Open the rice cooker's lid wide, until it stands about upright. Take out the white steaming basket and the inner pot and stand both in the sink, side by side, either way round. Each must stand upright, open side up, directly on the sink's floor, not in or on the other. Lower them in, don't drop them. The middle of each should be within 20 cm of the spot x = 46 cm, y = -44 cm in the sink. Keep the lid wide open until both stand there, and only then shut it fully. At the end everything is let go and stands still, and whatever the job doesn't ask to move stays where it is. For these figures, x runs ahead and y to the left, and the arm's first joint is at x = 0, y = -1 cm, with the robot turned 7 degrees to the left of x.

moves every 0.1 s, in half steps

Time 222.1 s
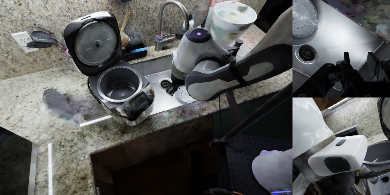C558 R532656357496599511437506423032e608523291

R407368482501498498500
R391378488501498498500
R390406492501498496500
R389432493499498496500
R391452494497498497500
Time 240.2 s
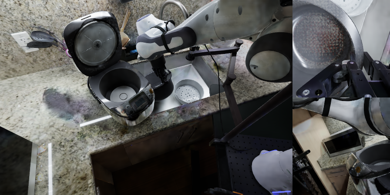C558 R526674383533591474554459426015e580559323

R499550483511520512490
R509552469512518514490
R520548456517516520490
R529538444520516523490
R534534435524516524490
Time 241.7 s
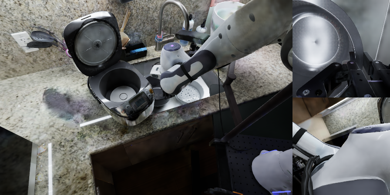C558 R529693372504600497541496409015e586546315

R518512453506502506490
R518514453508502507490
R518514455506502506490
R517510457505502504490
R514506460
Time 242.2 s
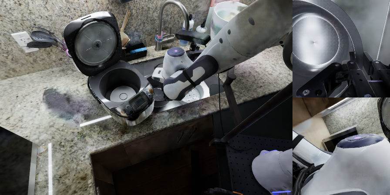C558 R529695371501600501539501408015e586546314

R514504462
R513504464
R515504465
R515504465
R514504467
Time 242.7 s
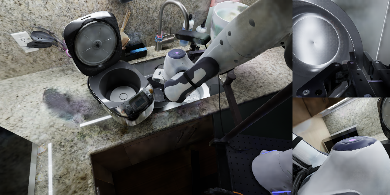C558 R530695369500600502539502408015e586545313

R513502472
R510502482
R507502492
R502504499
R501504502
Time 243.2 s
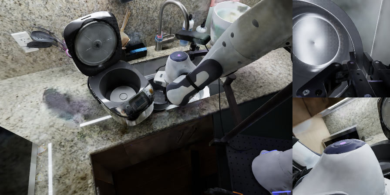C558 R531695366500600502540502408015e586544312

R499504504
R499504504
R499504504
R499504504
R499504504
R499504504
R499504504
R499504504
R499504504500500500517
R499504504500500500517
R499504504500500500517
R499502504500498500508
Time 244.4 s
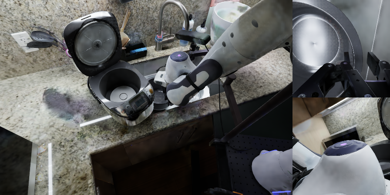C558 R532696366500600501539501408032e586544312

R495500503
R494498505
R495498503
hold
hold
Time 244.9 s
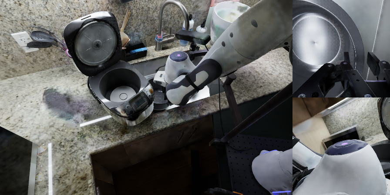C558 R531696366500600502539501408032e586544312

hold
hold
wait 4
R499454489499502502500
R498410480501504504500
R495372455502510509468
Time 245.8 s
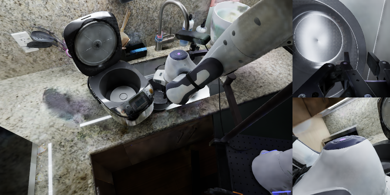C558 R529692367498600503540504408030e588542311

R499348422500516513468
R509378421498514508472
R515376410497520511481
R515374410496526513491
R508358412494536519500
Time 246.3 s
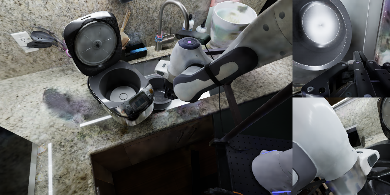C558 R526670359490599506531509405000e600529299

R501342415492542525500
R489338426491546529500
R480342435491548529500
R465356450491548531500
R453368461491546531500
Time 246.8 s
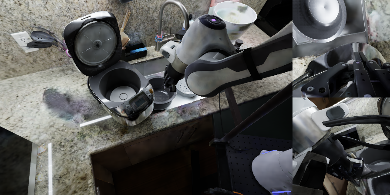C558 R519642353473596511504513401000e616521286

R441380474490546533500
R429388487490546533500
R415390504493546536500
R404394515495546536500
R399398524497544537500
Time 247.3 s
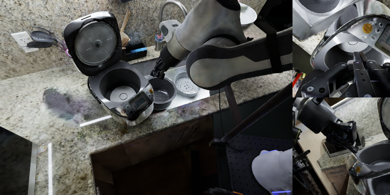C558 R505621354458589520475510404000e620519281

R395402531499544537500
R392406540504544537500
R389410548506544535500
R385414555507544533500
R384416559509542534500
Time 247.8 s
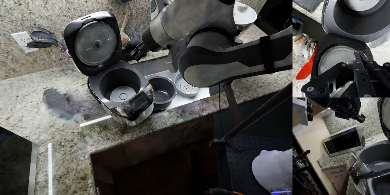C558 R486601362447576537449507414000e616521284

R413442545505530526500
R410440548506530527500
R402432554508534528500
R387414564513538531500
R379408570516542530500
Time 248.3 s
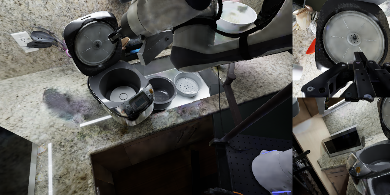C558 R471588371443563554433503426000e607524290

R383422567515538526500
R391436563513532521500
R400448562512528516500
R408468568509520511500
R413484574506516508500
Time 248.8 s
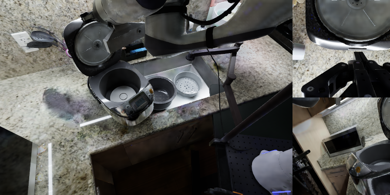C558 R454577382446552566422501437000e594531296

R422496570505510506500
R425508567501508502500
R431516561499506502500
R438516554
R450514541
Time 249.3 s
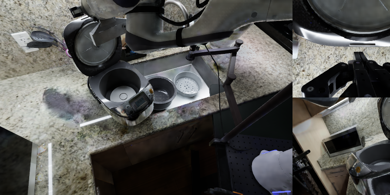C558 R444579393447550569421500439000e583541303

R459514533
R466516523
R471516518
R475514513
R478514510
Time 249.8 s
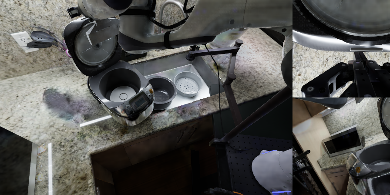C558 R439582398447549569421500439000e578547306

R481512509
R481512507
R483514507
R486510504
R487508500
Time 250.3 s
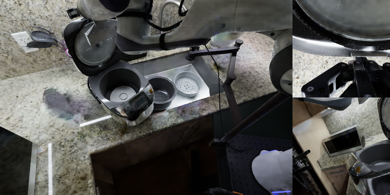C558 R438584400447549569420500439000e576550308

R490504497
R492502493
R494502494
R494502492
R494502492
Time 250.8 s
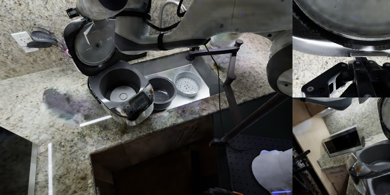C558 R437584400448550569420500440000e575551308

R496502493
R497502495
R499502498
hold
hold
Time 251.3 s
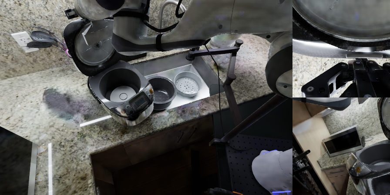C558 R436584399448551569420500440000e575552308

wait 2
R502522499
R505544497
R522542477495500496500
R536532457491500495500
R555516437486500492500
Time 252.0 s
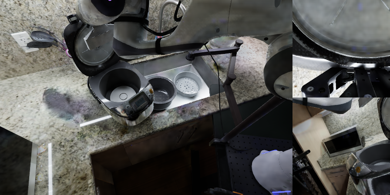C558 R437589398450552569420501440000e575551307

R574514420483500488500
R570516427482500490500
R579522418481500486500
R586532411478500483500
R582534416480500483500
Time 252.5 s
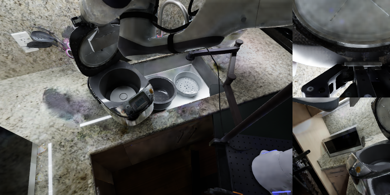C558 R445588389452560564419500441000e582542302

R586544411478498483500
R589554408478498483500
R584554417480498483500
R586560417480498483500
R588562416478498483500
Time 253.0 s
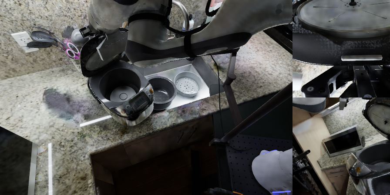C558 R454594378457570557420500440000e589534298

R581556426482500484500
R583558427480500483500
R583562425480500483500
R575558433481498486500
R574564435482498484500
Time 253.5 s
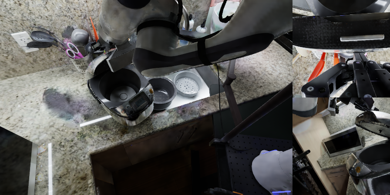C558 R463603368463579549420499440000e594530294

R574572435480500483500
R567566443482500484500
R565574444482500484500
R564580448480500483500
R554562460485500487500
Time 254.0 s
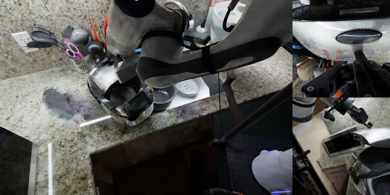C558 R470615360470587539420500440000e596529293

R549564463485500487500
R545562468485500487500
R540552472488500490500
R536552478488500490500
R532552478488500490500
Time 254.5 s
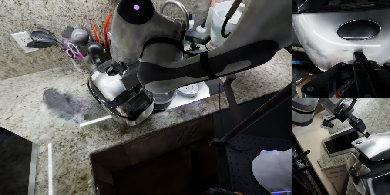C558 R474623356475591533420500440000e595529294

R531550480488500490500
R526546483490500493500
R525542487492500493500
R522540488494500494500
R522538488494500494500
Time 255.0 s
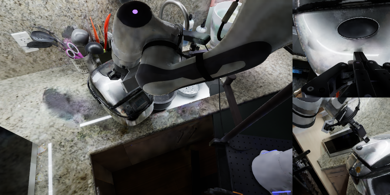C558 R475628354478593529420500440000e594530294

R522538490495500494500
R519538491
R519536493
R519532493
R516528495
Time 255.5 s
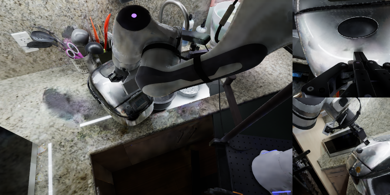C558 R476631354479594528420500440000e594531295

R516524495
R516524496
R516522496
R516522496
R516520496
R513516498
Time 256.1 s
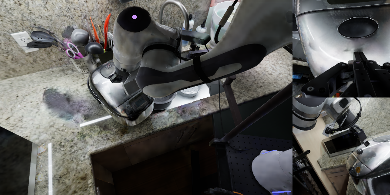C558 R477632353480594527420500440000e594531295

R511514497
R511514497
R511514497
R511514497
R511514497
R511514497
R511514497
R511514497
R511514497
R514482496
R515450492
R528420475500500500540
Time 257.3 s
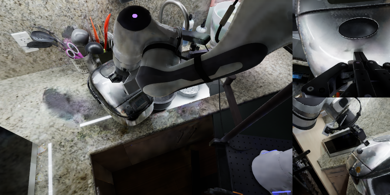C558 R477631353480594527420500440002e595530295

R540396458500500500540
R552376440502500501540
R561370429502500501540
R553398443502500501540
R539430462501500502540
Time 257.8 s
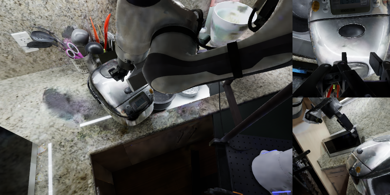C558 R483615345481594527420500440043e604524288

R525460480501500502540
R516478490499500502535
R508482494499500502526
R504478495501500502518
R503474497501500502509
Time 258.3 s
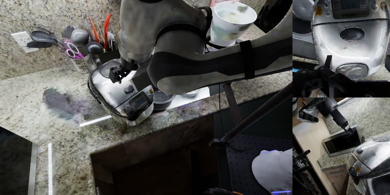C558 R485613343480594526420500440083e607523286

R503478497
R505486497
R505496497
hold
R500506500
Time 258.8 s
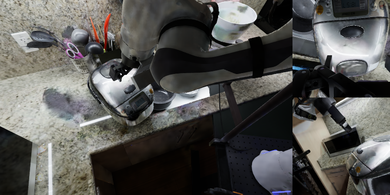C558 R486611343480594527420500440083e608522285

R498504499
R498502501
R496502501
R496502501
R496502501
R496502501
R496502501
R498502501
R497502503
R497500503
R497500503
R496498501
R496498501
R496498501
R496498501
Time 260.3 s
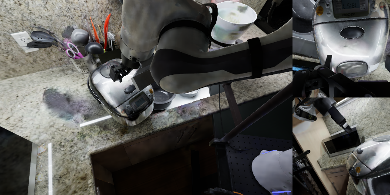C558 R486611343480594527420500440083e608522285

hold
hold
hold
hold
hold
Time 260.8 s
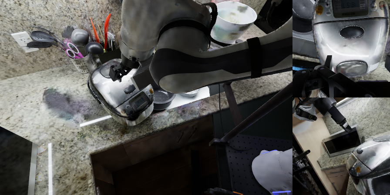C558 R486611343480594527420500440083e608523285

done
